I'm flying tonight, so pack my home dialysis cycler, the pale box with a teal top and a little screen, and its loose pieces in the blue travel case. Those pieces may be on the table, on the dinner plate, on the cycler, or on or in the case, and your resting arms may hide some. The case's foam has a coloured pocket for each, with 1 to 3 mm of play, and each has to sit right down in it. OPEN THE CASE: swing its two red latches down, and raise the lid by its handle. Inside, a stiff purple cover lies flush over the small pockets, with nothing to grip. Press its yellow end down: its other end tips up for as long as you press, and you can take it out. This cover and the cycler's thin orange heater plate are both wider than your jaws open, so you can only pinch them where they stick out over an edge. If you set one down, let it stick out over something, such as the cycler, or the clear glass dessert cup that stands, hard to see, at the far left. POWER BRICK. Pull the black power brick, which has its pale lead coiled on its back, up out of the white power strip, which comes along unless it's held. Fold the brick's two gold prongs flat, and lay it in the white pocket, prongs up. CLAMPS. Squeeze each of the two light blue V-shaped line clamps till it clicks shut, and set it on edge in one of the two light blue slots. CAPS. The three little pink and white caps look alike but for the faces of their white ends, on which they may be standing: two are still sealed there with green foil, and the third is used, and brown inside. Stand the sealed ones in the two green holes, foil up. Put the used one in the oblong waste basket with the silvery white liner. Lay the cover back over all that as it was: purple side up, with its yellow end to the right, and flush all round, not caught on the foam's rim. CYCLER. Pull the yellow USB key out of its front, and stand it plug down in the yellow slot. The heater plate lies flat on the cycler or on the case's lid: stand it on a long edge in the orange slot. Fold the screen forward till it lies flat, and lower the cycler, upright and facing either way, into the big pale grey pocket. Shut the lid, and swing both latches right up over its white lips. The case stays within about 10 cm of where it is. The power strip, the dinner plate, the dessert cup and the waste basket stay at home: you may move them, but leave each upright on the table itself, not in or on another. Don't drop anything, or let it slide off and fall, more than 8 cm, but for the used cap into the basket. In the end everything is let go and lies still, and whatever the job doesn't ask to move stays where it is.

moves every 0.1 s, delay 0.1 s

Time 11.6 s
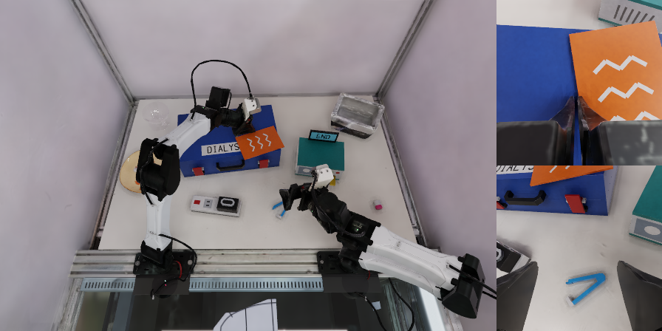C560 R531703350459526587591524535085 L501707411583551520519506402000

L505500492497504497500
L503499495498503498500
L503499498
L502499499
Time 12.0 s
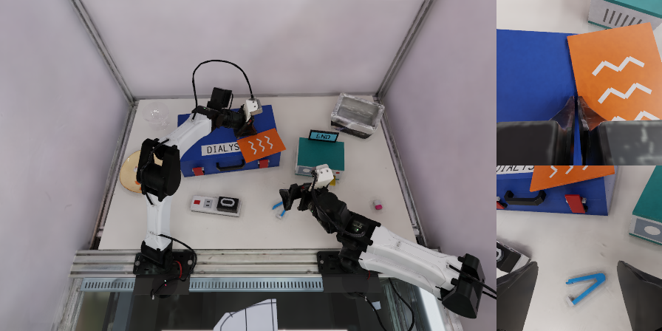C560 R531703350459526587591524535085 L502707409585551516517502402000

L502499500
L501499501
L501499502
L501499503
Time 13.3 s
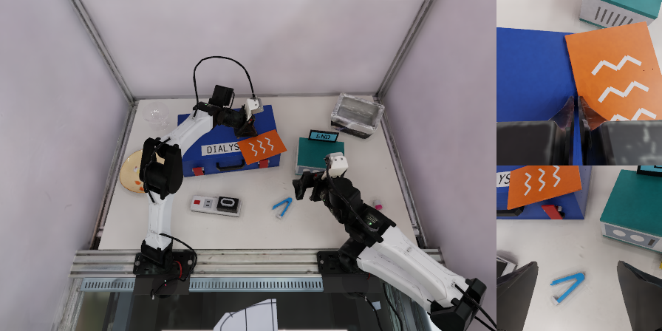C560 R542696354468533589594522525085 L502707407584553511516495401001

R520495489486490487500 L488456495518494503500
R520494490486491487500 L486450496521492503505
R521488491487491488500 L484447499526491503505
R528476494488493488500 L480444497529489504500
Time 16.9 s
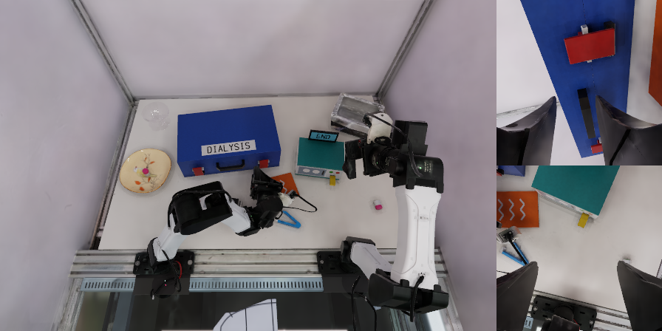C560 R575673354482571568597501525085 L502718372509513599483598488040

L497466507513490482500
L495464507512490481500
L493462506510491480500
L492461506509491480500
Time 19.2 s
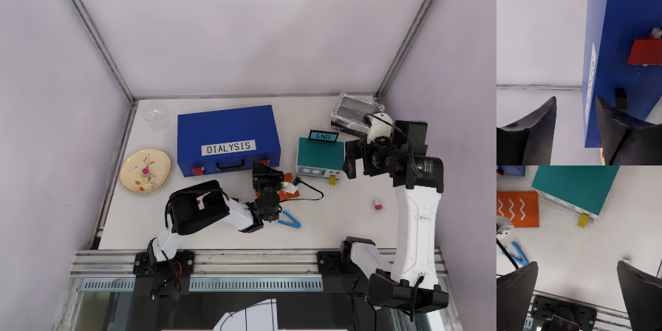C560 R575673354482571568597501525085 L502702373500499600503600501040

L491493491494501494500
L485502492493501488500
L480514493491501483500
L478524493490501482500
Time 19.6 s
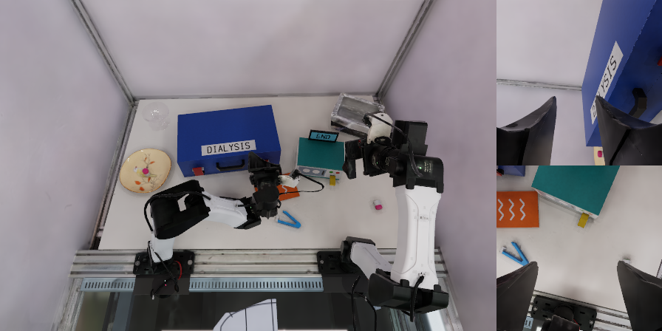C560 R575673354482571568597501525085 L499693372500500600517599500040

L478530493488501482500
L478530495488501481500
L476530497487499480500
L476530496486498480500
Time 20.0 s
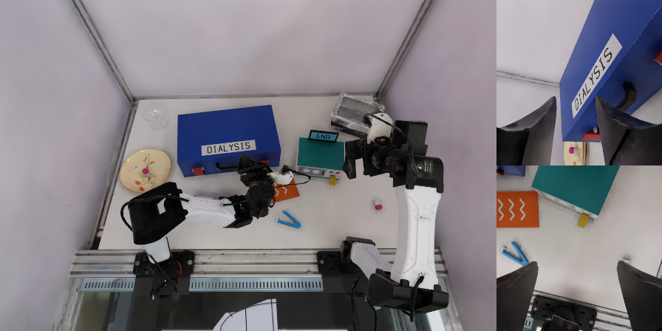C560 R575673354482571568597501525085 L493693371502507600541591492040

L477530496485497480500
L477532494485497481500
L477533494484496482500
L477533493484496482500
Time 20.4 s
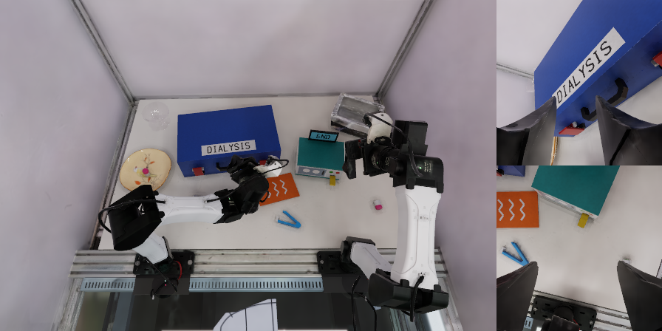C560 R575673354482571568597501525085 L488694371502516599564575486040

L477533493484494482500
L478531493484494482500
R498501500500499499500 L478530492484492482500
R497501500500498499500 L479529492483492482500
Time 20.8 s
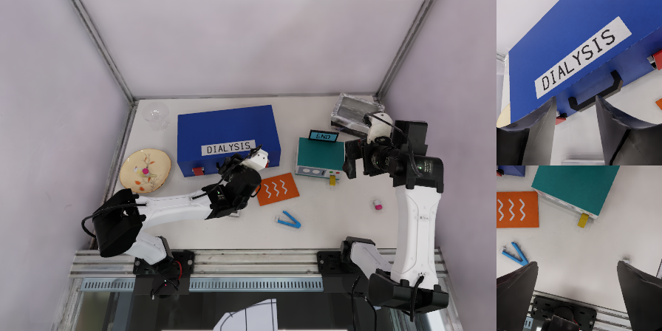C560 R575673354482571568597501525085 L482697371502527596581556483040

R487507503499493496494 L480527492484491482500
R478512505499489493494 L481524493484490482500
R468520508498483489488 L483521494485489481500
R465527510496482486492 L484519494485489481500
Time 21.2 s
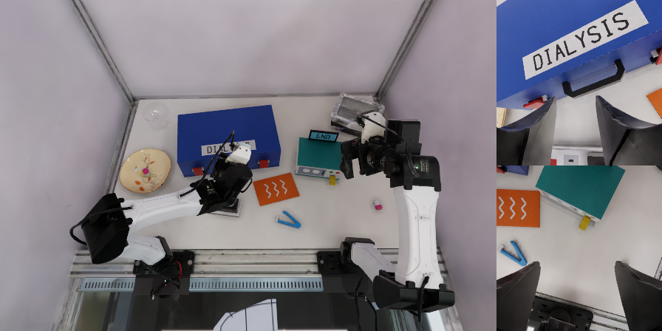C560 R571673355479571567594496533078 L475700370500539592593535486040

R478523508497489488494 L490515494488492487500
R479522510497489487492 L490514494488492487500
R478524511498488486492 L490514494488491486500
R481520508498490488495 L491514495490492490500
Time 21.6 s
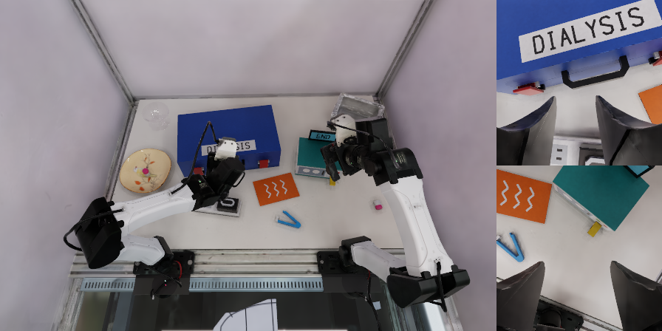C560 R561679358477576561587488548067 L471702370499548588598516493040

R476522508498487487492 L489513495490490489500
R476523510499486485492 L491513494489490487500
R481520507499488487494 L492512495490492490500
R476523507498485486492 L490511496490490489500
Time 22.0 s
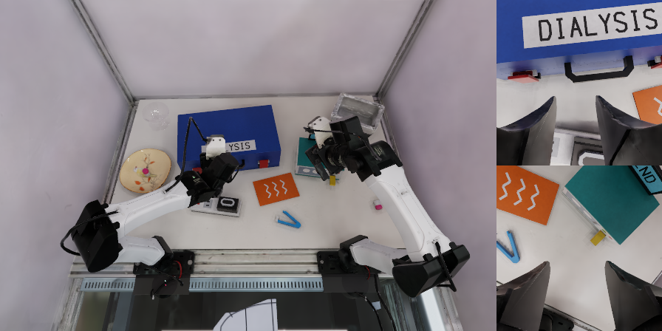C560 R554683360477579557580481558058 L469703369498554584600503501040

R476524508499484485493 L490511495489489488500
R481519507499486487495 L492511495490491491500
R476521507499483485492 L490511495490489490500
R476521509499482484492 L490512494489488488500
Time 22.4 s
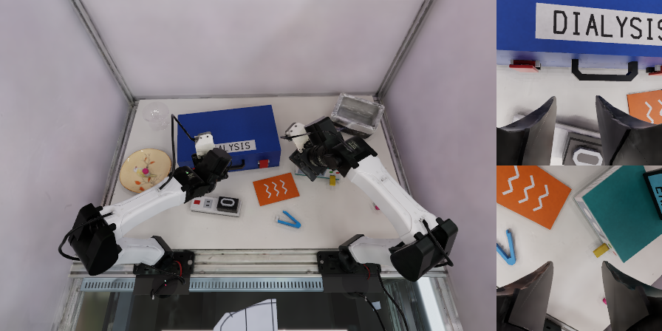C560 R544690363478583551566475571050 L465704369496561579598488514040

R479516507500485487495 L491511495490491491500
R474516508500483487494 L490511495490489490500
R473512511502482487494 L491511494489488488500
R477506509502484489500 L493511494490490491500
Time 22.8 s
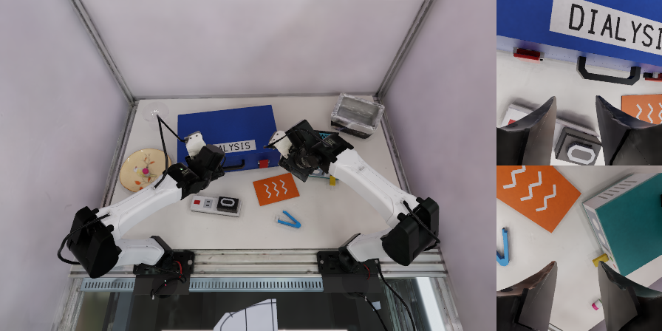C560 R537698365482588544552470580040 L462705369496566575594477526040

R473510510501482487500 L491511494490488490500
R472512510501481486500 L491511494489487489500
R477508508501484488500 L492510494490490492500
R474512507500482487500 L491510495490488491500
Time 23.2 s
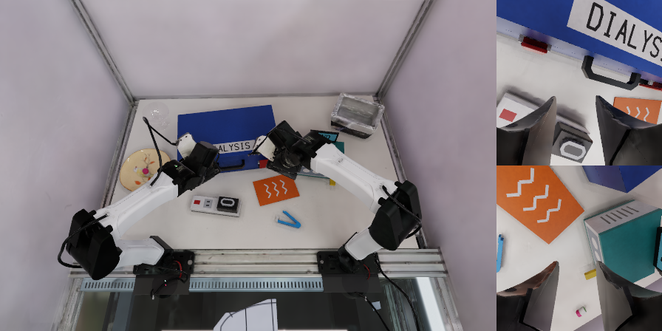C560 R528702368484590541535467587038 L459706369495572569586467540040

R474513508500481485500 L491511493489487489500
R478508507501484488500 L493511494490489492500
R475513506499482486500 L491510494489488491500
R477514505499481484500 L492510493489487490500
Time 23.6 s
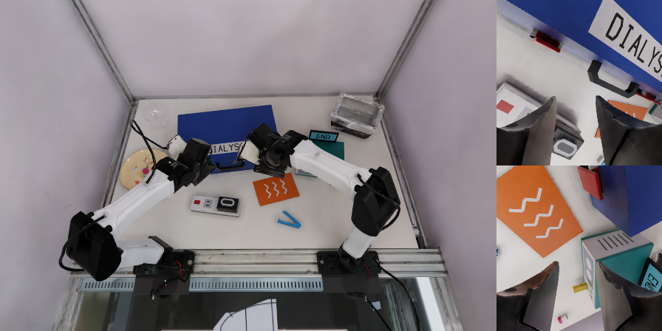C560 R519707372487592538518465592038 L456706368495577564575461553040

R480509505500484487500 L493510494490489492500
R482512502499483486500 L491512493489487491500
R487510500498485486500 L492511492489487491500
R489505501499487488500 L493511493490488492500
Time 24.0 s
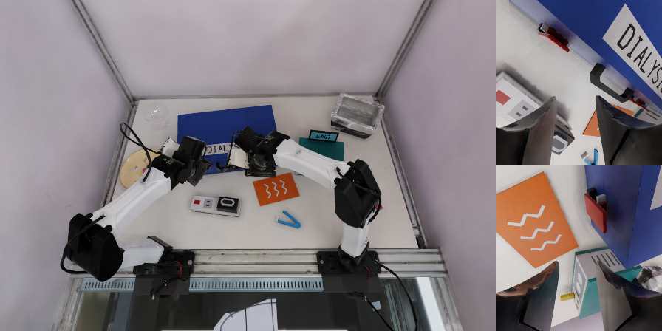C560 R511712374491593535502465594038 L454707368496581559563457565040

R495503498499490490500 L492511493489487491500
R503501493498493492500 L492511493488485490500
R506498493499495493500 L489511493487482488500
R505498494499496494500 L489511492486480488500
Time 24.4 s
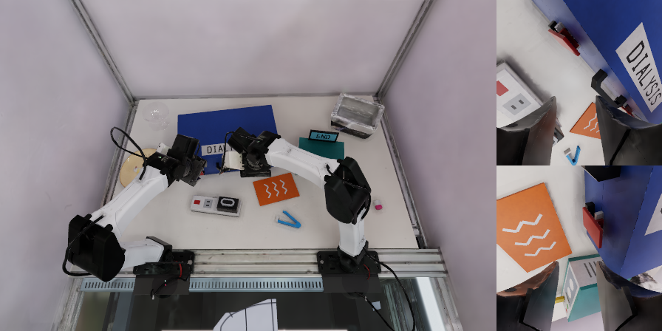C560 R508714376492593535495465593038 L451707368496585553547455576040

R505497494499497495500 L493512492488486491500
R504498494499497495500 L495513491488487492500
R503498494499497496500 L495514492488487492500
R502499496499498497500 L494514492487487493500
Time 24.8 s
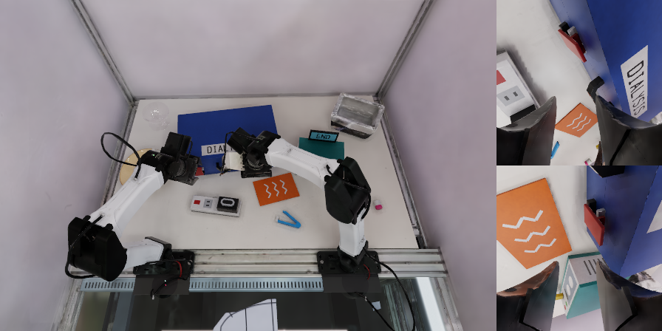C560 R508713375494594534492465593038 L448707368498588547528455585040

R502499498 L492514492487486493500
L493514492486486492500
L493515491487487492500
L496514492488492495500
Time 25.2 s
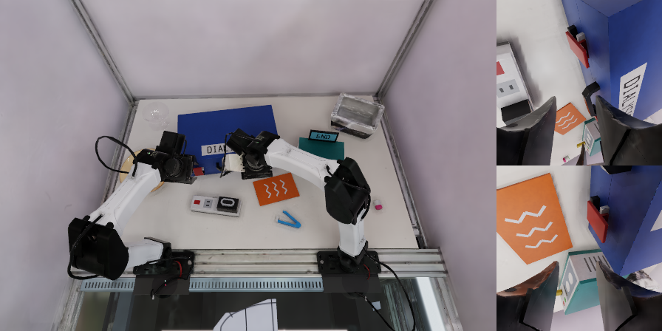C560 R509713374496594533490466594038 L446708368500591542510458590040

L499514492490496498500
L501513492491499500500
L501513492492500501500
L501513493492501501500
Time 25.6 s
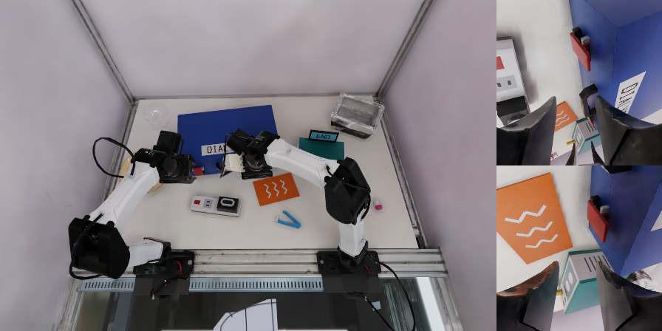C560 R509713374496594533490466594038 L445708367501592540503460592040

L500513493493501502500
L500511494493502502500
L500507495496501501500
L500503496
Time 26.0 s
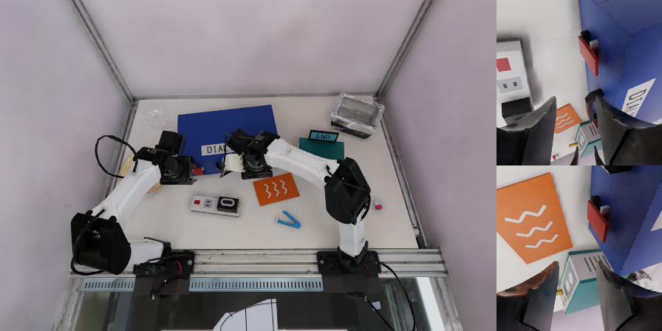C560 R509713374496594533490466594038 L445710366500594535503465594040

L501501498
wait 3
R499505508 L500505507
R499509517 L499509514500501500500
R498512524 L500514521
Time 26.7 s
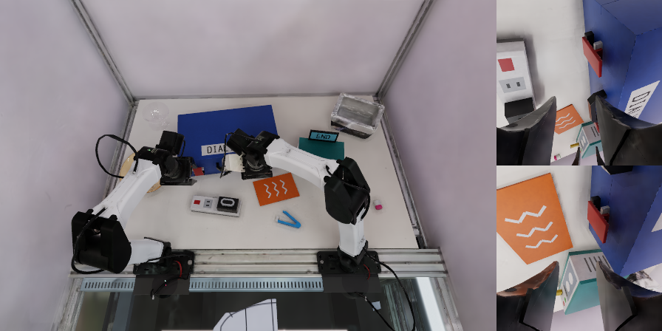C560 R509713375496594533490467594038 L445711366500594533503467594040

R498512528 L500515527502502500500
R497510525 L500510530504502500500
R495507522501497502500 L500506530506502499500
R495504513501497502500 L500501525506502499500
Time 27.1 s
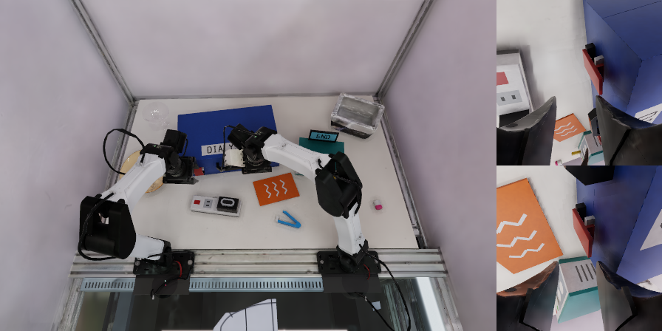C560 R509717382498594533491467594038 L445717369500596529504471596040

R495501507500497502500 L500498519506501499500
R496504504500498502500 L500501514505501499500
R496509504501498502500 L500505512504500499500
R496514504501498502500 L500511510504500500500
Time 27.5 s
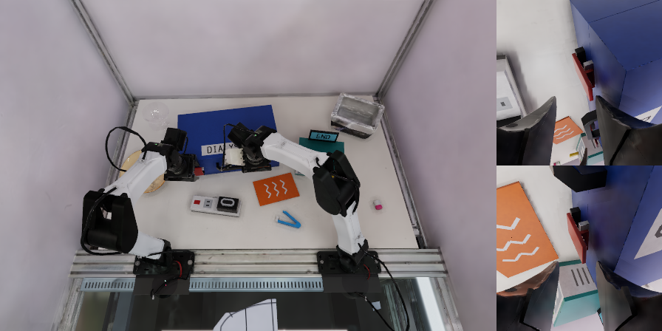C560 R509719384498594533490467594038 L445718373501595531505469595040

R496519504501498502500 L499517508
R496519504 L498518505
R497517504 L497517502
R496512499 L499512499
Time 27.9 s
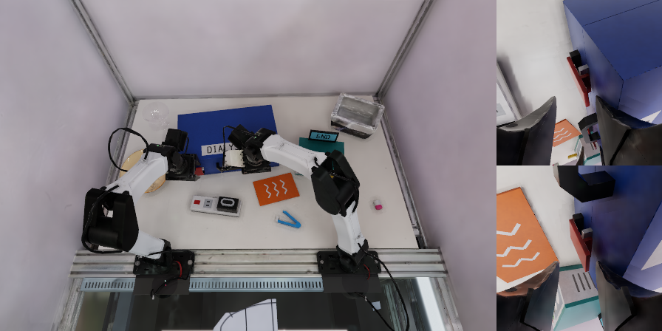C560 R509722384497594533489467594037 L446721375501594533505467594040

R496510495 L500509496501501500500
R498509489 L501509490
R500508484 L501509484
R501504484 L501507485
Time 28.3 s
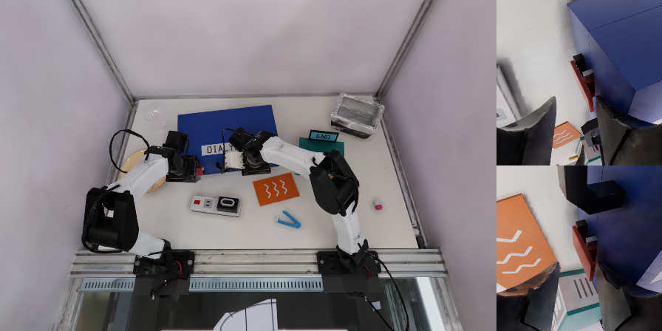C560 R509725384497594533489466594037 L446722374502594534505466594041

R501501482 L500509482
R502503479 L500511483
R502504476497500502500 L500513481
R502504477496500502500 L500511484
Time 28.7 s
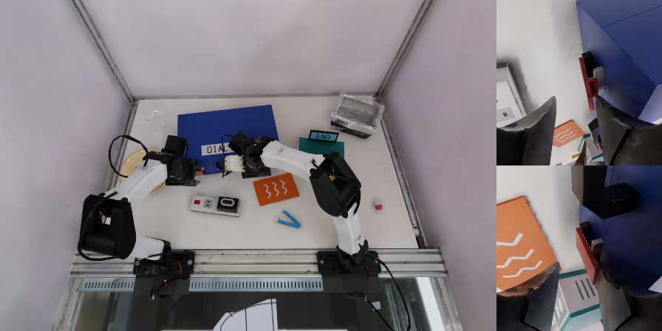C560 R509726383497593537488463592037 L446723371502594535506465593041

R502506477496500502500 L500511487
R502507478496500502500 L499512488
R503509477495500501500 L499514487
R503511476495500501500 L499515486
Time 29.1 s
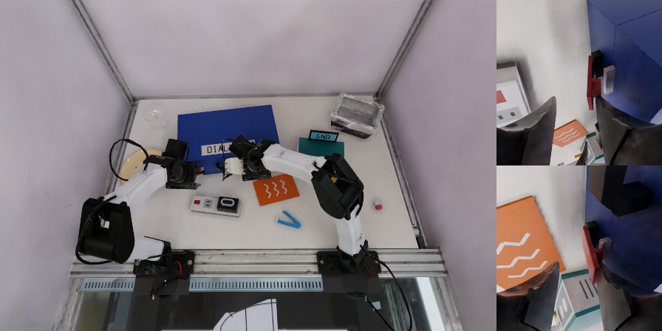C560 R509726381497592538488462592037 L446724369503594535506465593041

R503511478495500501500 L499515487
R503511479495500501500 L499513489
R502510482494500501500 L498511490
R502508484495500501500 L498509492
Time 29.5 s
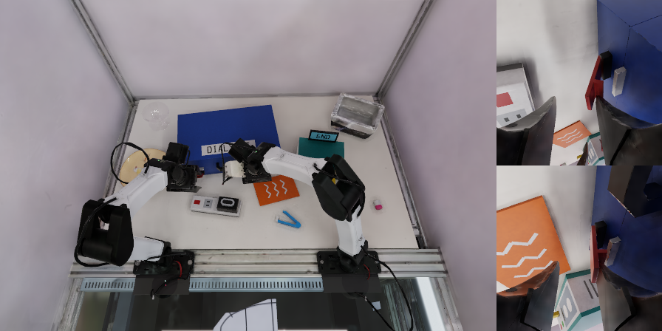C560 R509727379497592538488462592037 L447726367503594535506465593041

R502508484495500501500 L498509492
R502508484495500501500 L498509492
R502508484495500501500 L498509492
R502508486495500501500 L498507493
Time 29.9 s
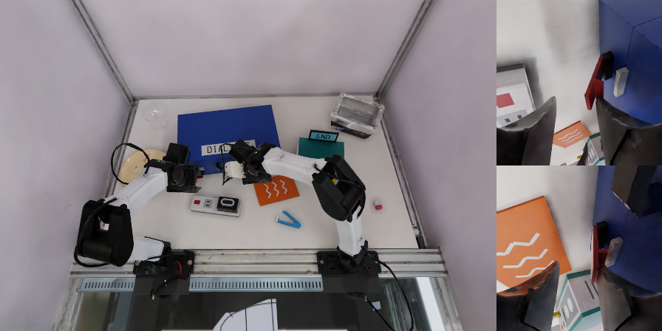C560 R509727378497592538488462592037 L447726366503594535506465593041

R502505490495500501500 L497505495
R501501495 L497503497
R501497499 L497502498
R501496500 L498501499
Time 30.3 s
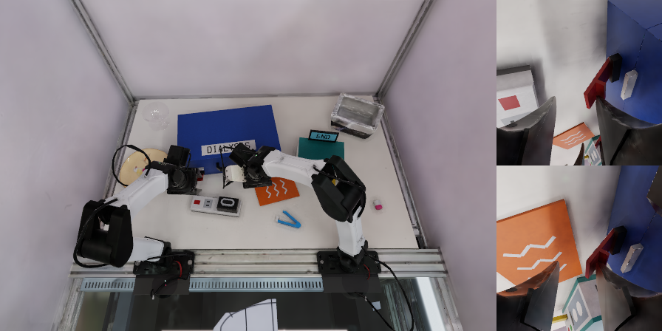C560 R509730375496594534488466593037 L447727365502594534506466594041

R502496501 L498500499
R502496501 L498500499
R502496502 L498500499
R501496502
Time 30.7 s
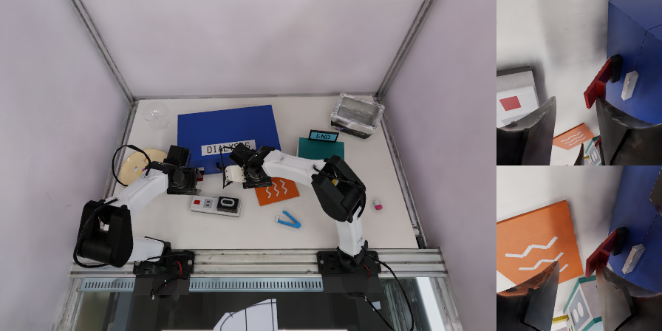C560 R509730374495594533488467593037 L446728365502594534506466594041

R500496502
R500496503
R500497503
R499497503
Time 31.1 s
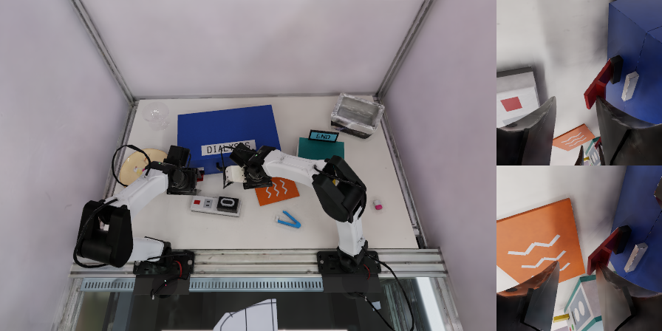C560 R509730373496595532488468594037 L446728365501594534506466594041

R499497503
R499482499 L500485497
R500467497 L500469494
R507456495503504504500 L502455487504501501500
R514452496504509507500 L506444486511503501500
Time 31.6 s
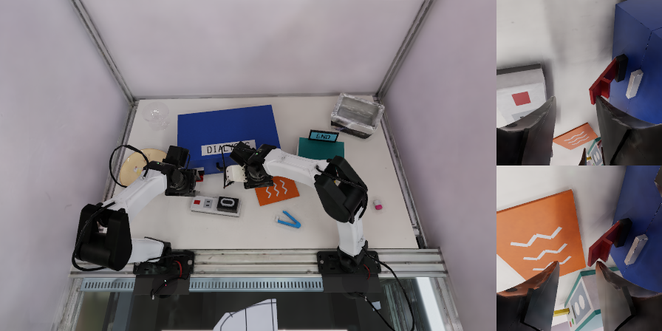C560 R510726373496595531488468594037 L445725362500595532506468595041

R526459493504515511500 L510444483519505501509
R533468491503519513500 L511448481522506500509
R540478490502522514500 L514461491525505500513
R541484489501523514500 L516475500525504500508
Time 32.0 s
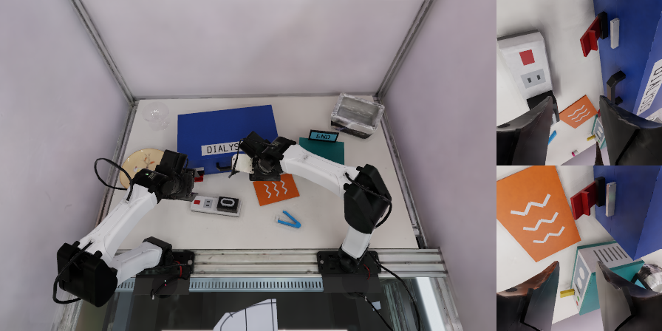C560 R517710370489592538503462593037 L448708355503587549514451586050

R526492492500517510500 L512491507517501500506
R523492493500517511500 L517492518519500497508
R524492493500517512500 L523488526524500494508
R521497494499514509500 L522486525523501493505
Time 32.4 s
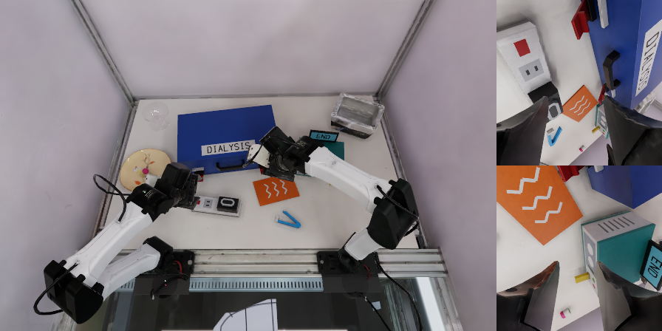C560 R527703367485589542525462589037 L451708352503580560520440578061

R525490495501516511500 L530486530526502491500
R525487495501517512500 L534484539529501488500
R520495495500514509500 L531485535525500489500
R520495496500514509500 L535488537523501488500
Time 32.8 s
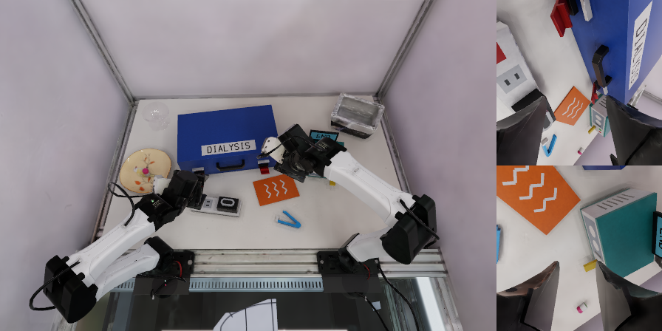C560 R536697365482587547543464583037 L457711355507568573521428566064

R517497496500513509500 L537487542523500487500
R520497496499514509500 L540493545524501486500
R516499498499511507500 L534490536520501488500
R519493497500513509500 L532482534521502487500
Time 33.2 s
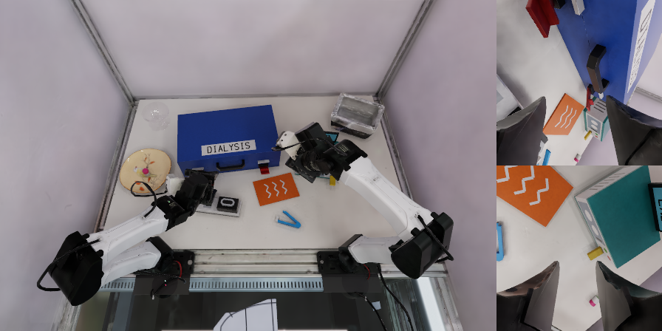C560 R543693362480584551557467576037 L464718363509561579520421559064

R523491496500515511500 L532473533522502486500
R520495497499513509500 L527473528520502487500
R523491496500515511500 L520477520515502490500
R523490495500515512500 L514473514513501491500
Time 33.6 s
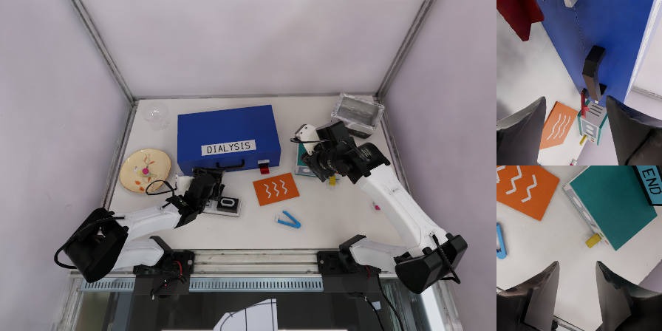C560 R552687360480581556570472565037 L469721369513553584516415551064

R517495498499512510500 L512475511511501493500
R521490499500514511500 L510479509509501494500
R521486498501515513500 L509482508508502495500
R515489501500512511500 L508484507507501496500
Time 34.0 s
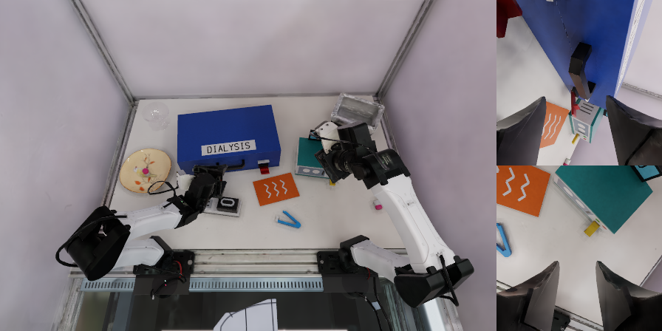C560 R559684357481578559580478555037 L471718370515549586513413547064

R518483502502513511500 L506487505505501496500
R514480503503510511500 L505490504504501497500
R515481504503510511500 L503493503503501498500
R511486506503508509500 L502496502
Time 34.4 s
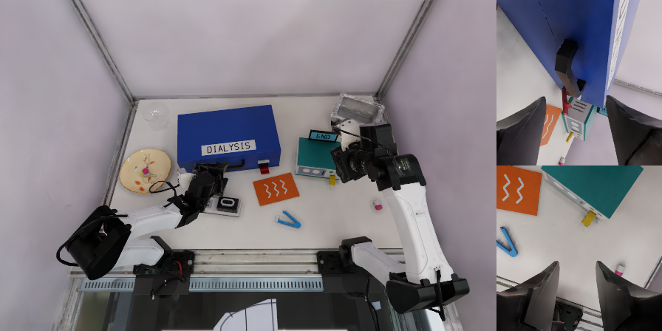C560 R567680354483576562591488540037 L472715372517544588511410542064

R506488506503505508500
R505489507502504507500
R507488508503505507500 L501502499
R507488509503505506500 L501502499
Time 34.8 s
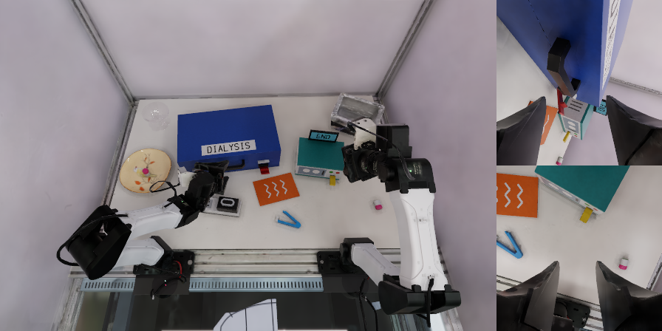C560 R571677352483574565594494532037 L473714372517542589511409541064

R505490510503503505500 L501502499
R504490510503503504500
R505490510503503504500
R506490510503503504500
